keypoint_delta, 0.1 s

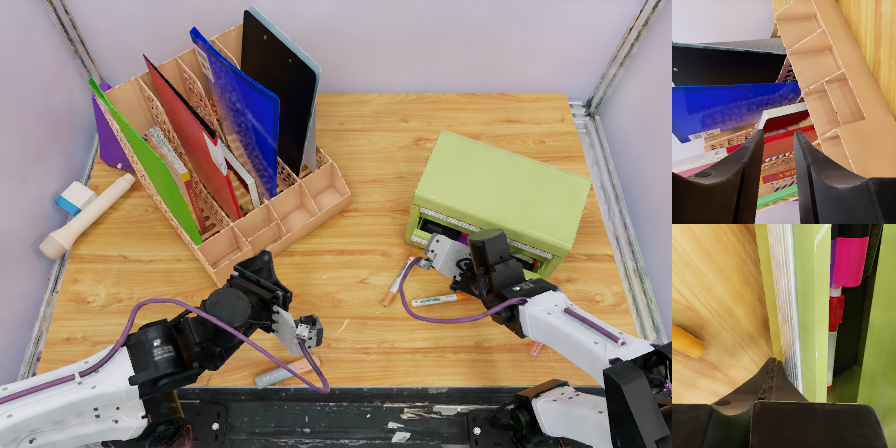R 278 925 441, -3 76 65, 43 -58 70, 0. L -114 778 388, 51 36 78, -10 93 -36, 22. Camera 972, -1 86 51, 100 1 0

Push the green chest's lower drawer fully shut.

R499483522488487514488486513 L499498499502494503500502499
